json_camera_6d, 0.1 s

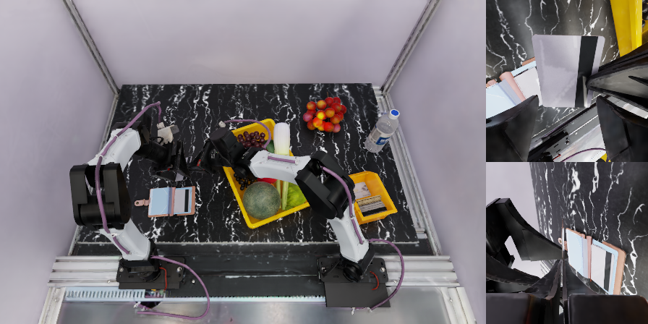R -171 12 980, -77 -4 64, 56 45 70, 0. L -207 41 977, 55 33 76, 83 -18 -53, 65. Camera 963, -1 -50 -86
{"right": {"position": [-0.171, 0.012, 0.980], "rotation": [0.312, -0.894, 0.323, 0.555, 0.447, 0.701], "gripper": 0.000}, "left": {"position": [-0.207, 0.041, 0.977], "rotation": [0.041, -0.927, 0.374, 0.832, -0.176, -0.527], "gripper": 0.065}}

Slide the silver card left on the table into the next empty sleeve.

{"right": {"position": [-0.168, 0.014, 0.981], "rotation": [0.312, -0.892, 0.328, 0.560, 0.451, 0.695], "gripper": 0.000}, "left": {"position": [-0.206, 0.039, 0.975], "rotation": [0.040, -0.927, 0.374, 0.828, -0.179, -0.532], "gripper": 0.066}}
